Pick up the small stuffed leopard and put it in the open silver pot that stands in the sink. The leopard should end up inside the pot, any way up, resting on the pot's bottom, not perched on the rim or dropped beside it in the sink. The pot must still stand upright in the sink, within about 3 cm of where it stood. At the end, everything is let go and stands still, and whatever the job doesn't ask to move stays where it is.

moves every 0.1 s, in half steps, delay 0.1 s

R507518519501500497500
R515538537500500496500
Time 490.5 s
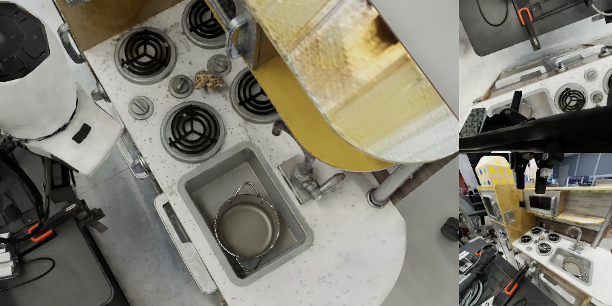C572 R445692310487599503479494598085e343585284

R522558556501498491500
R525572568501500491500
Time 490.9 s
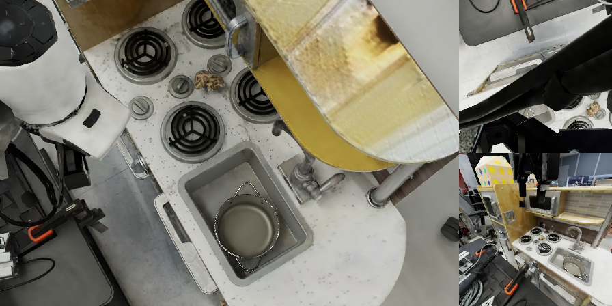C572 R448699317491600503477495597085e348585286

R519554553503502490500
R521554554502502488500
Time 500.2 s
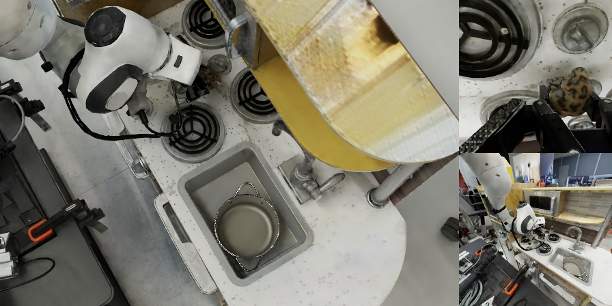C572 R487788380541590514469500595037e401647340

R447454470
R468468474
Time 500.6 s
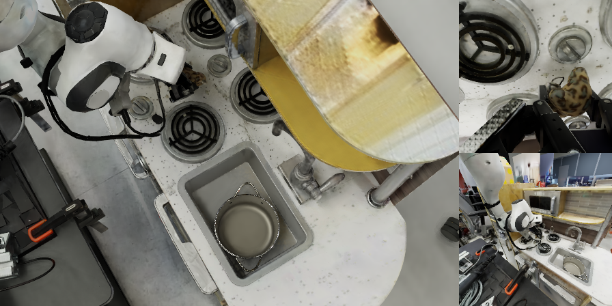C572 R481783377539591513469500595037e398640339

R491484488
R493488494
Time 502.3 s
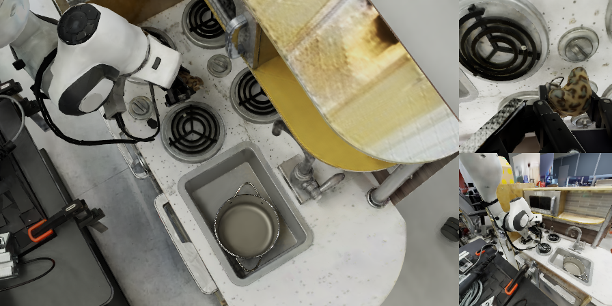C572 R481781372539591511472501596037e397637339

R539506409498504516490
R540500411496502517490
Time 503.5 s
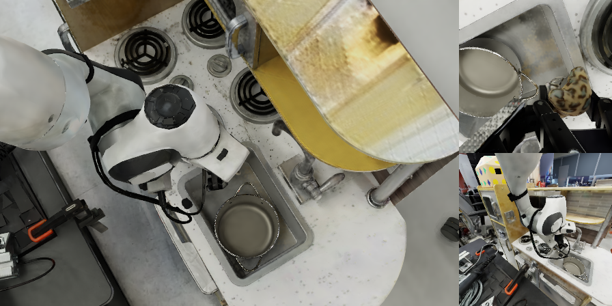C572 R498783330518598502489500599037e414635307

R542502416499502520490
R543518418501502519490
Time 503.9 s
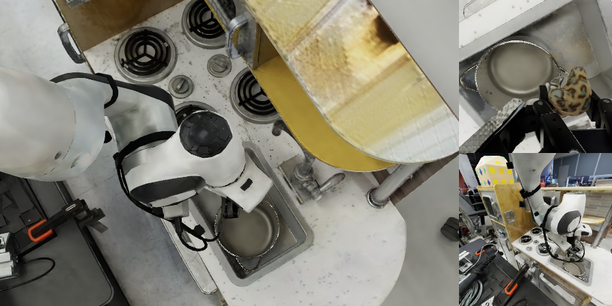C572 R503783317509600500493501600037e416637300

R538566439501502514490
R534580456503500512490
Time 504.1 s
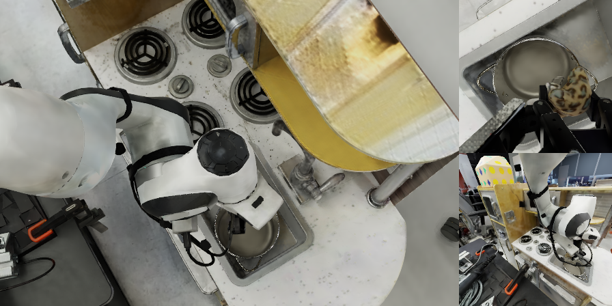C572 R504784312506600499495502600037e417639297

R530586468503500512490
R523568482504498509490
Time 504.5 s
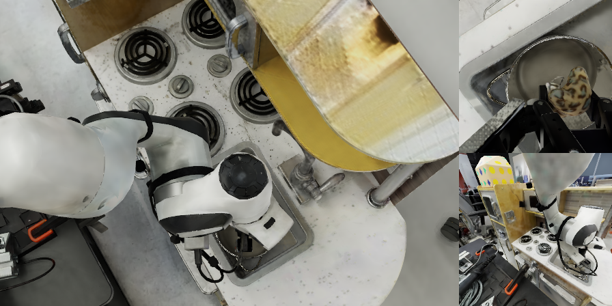C572 R507796305501600498497502600037e421651295

R514548499503496503490
R513542499503496503490
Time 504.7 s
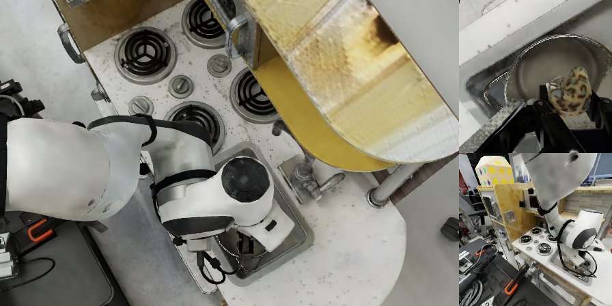C572 R508798305501600498498502600036e421654295

R510536498503496503490
R510530498503496503490
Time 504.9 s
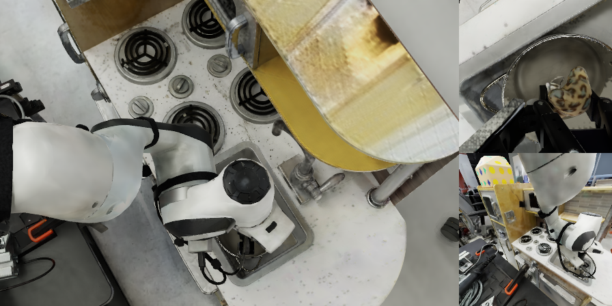C572 R508802305501600498498502600036e422657295

R508526499503496503490
R508524499503494503490
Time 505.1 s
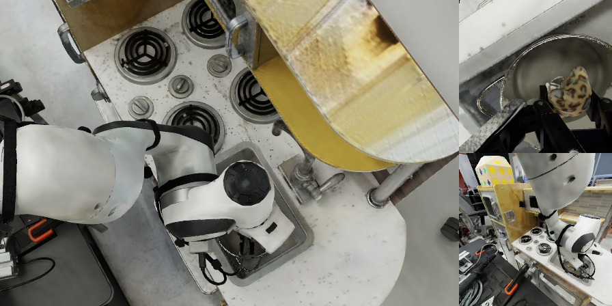C572 R508804305501600498498502600036e422659295

R506524498503494503490
R506524498503494503490
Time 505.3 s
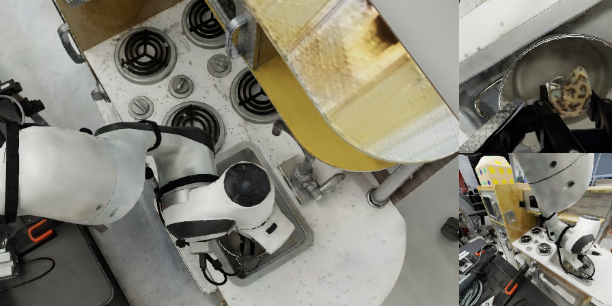C572 R508805305501600498498502600036e422661295

R506518498503496503520
R506512498503496503520
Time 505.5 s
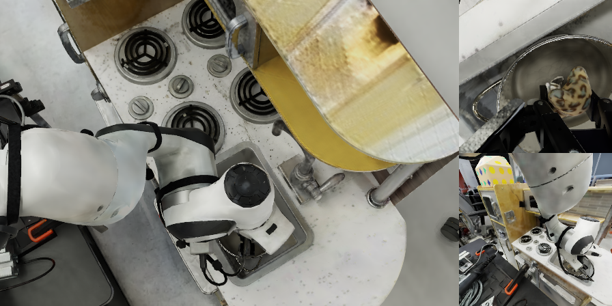C572 R508807305501600498497502600036e422662295

R506508498503496503520
R506504498503496503512
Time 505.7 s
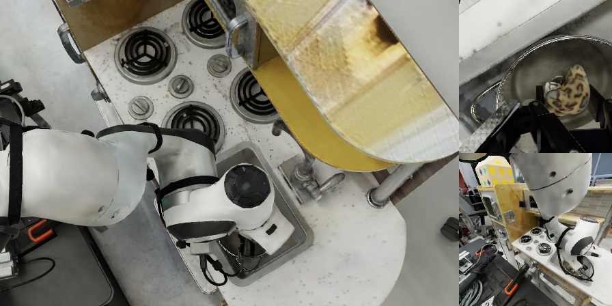C572 R508808305501600498498502600048e422663295

R506504498503496503500
R504504499
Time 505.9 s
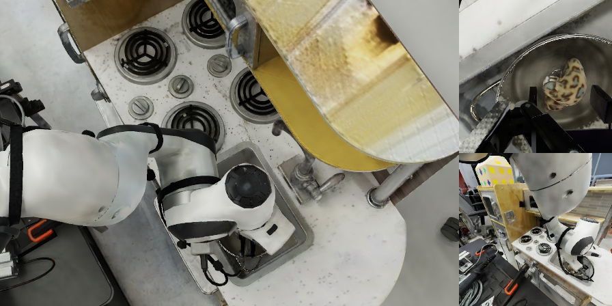C572 R509808305501600498497502600056e422663295

R504504499
hold
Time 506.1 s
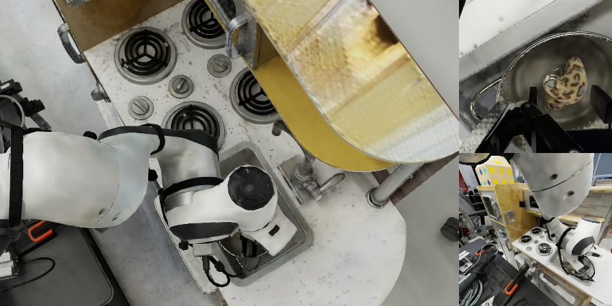C572 R509808305500600499496501600056e422664294

hold
hold
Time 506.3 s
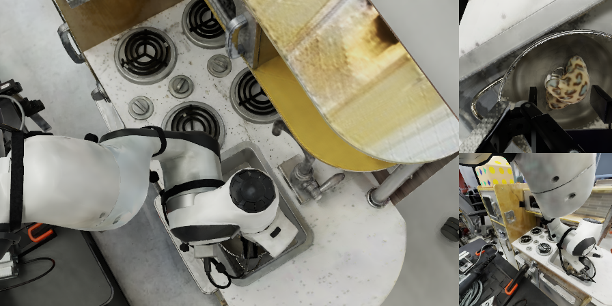C572 R509808304500600500496500600056e422665294

hold
hold
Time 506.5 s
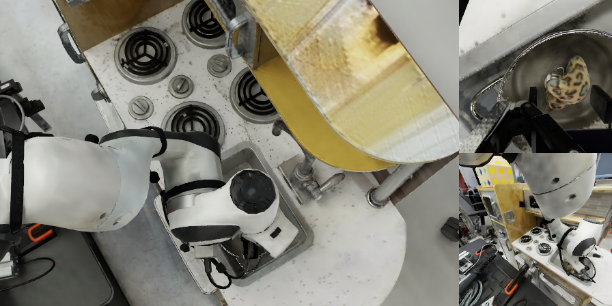C572 R509808304500600500496500600056e422665293

hold
hold
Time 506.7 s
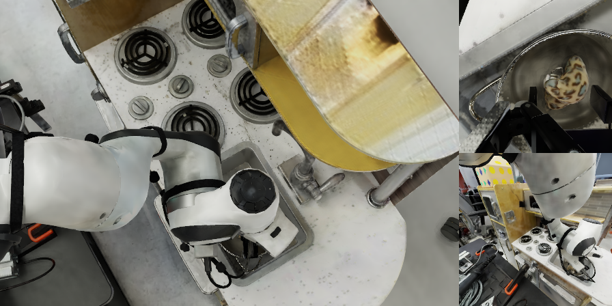C572 R509808305500600500496500600056e422665293

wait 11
R497474499
R497450499
R497412499
R491380499
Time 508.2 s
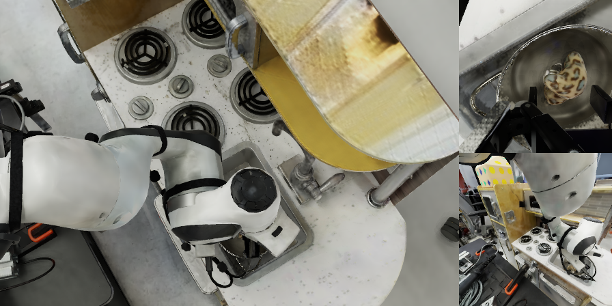C572 R511806305501600500496500600056e422663293

R484366498499500503528
R477364496499500503528
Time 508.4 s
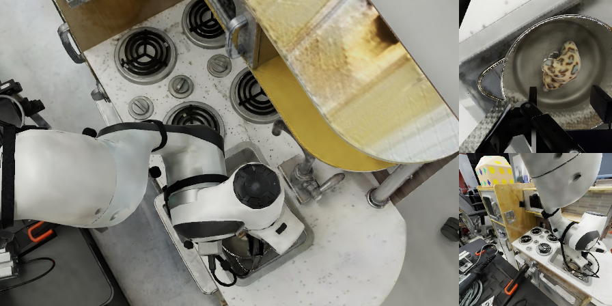C572 R512801305501600500496500600056e422660293

R471382497500500504524
R466400496500500504515
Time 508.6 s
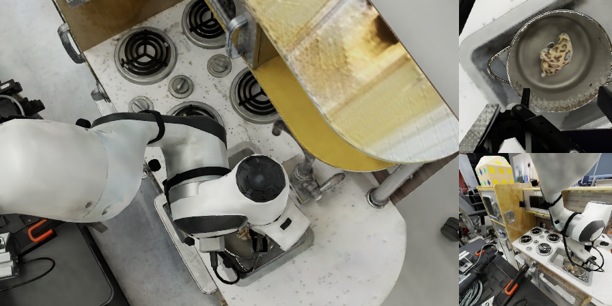C572 R513791305502600500495500600069e421652293

R466436496500500504506
R469466497
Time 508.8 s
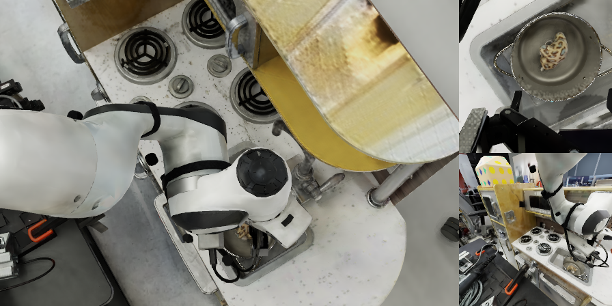C572 R513782305501600500496500600084e419644293

R473486498
R478496498
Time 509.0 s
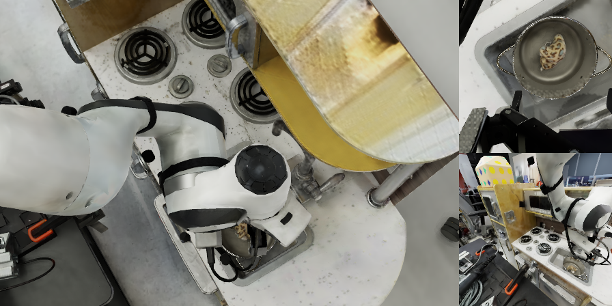C572 R512779305500600500496500600084e418641293

R482498498
R487496499
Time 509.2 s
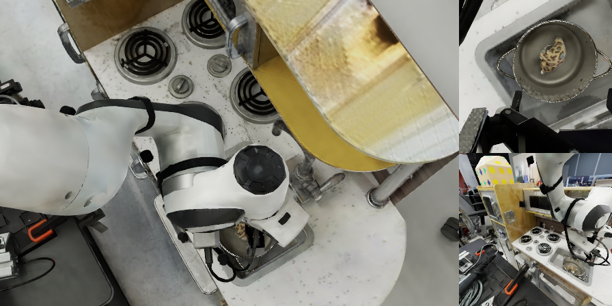C572 R511779305500600500496500600084e418641293

R491494499
R496492500
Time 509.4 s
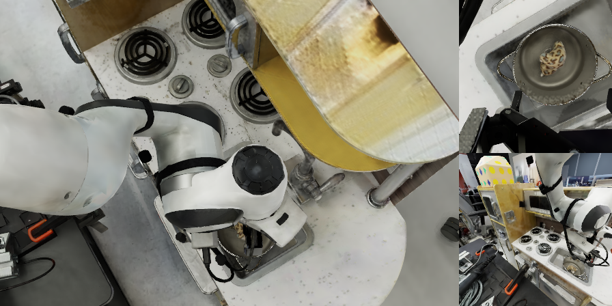C572 R509780305499600500496500600084e418641293

R500494500
hold
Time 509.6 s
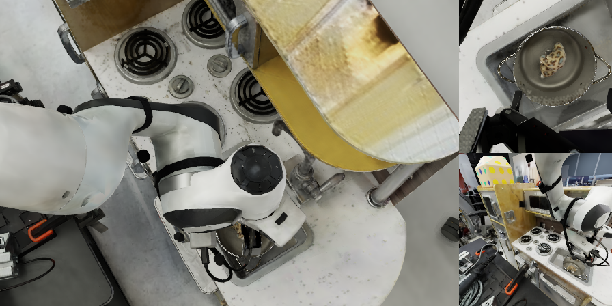C572 R509779305499600500496500600084e418640293

hold
R502504499
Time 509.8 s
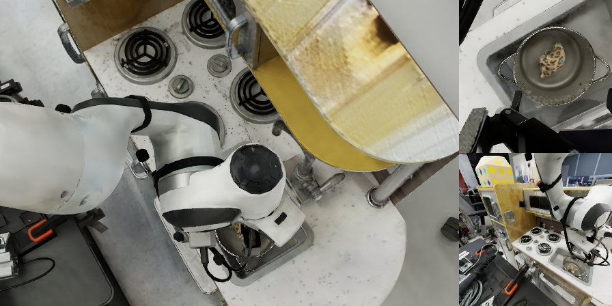C572 R509778305499600500496500600084e418639293

R502504499
R504504499
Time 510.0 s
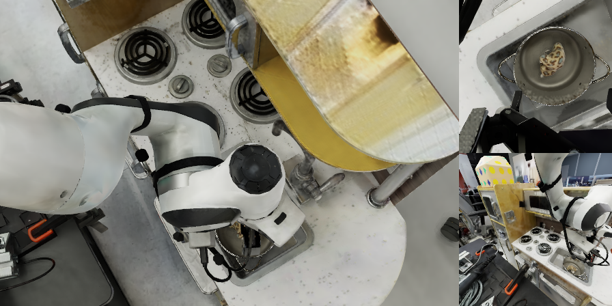C572 R509778305499600500496500600084e418639293

R504502499
R504502499
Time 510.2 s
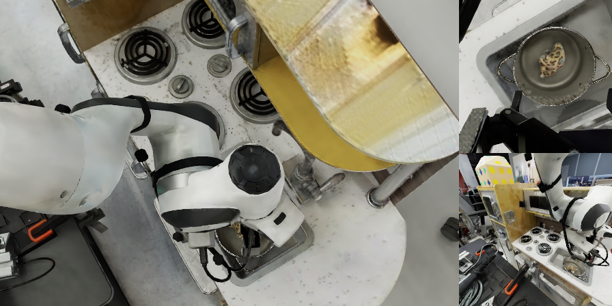C572 R509779305499600500496500600084e418639293

hold
hold
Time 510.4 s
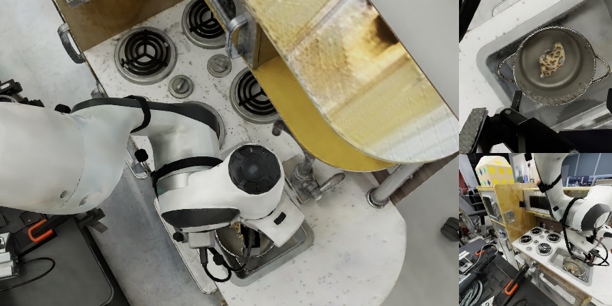C572 R509779305499600500496500600084e418639293

hold
hold
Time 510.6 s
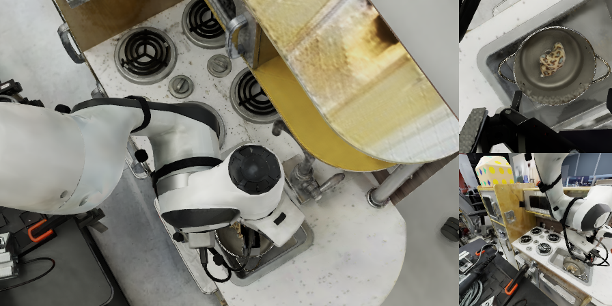C572 R509779305499600500496500600084e418639293

hold
hold
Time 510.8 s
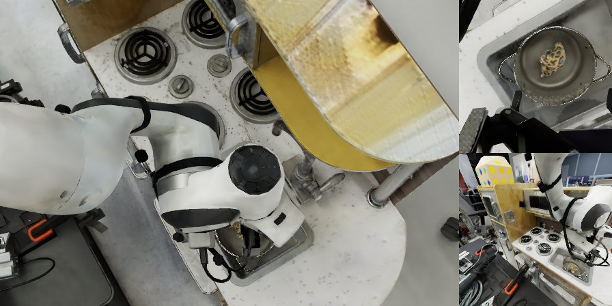C572 R509779305499600500496500600084e418639293

hold
hold
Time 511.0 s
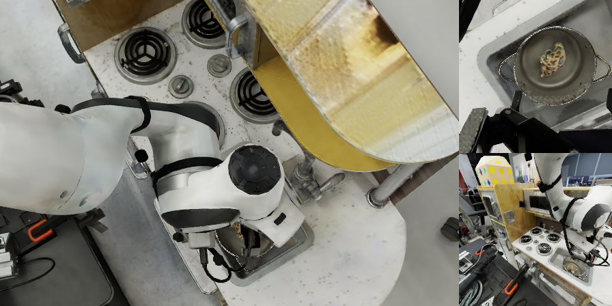C572 R509779305499600500496500600084e418639293

hold
hold
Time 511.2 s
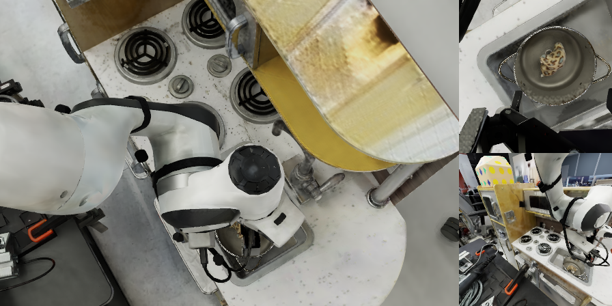C572 R509779305499600500496500600084e418639293

done
